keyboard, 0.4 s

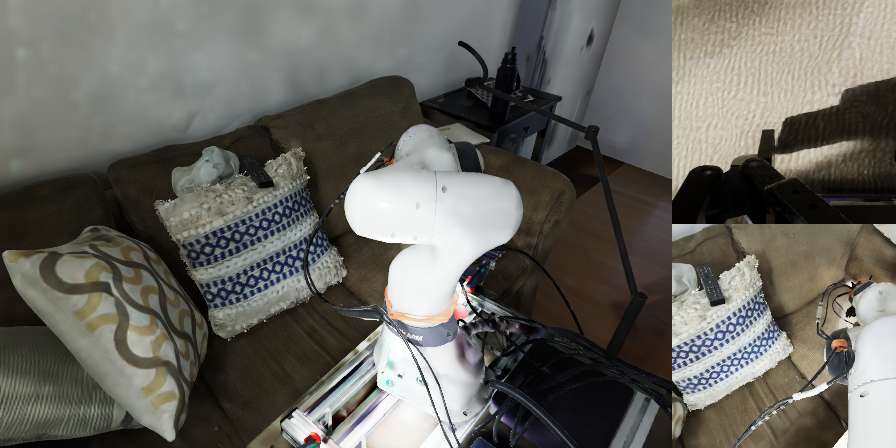R 324 997 1272, -24 95 20, 71 3 70, 76. Camera 1158, 0 57 82, 100 0 0

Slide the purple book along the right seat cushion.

> f7 s1 x1
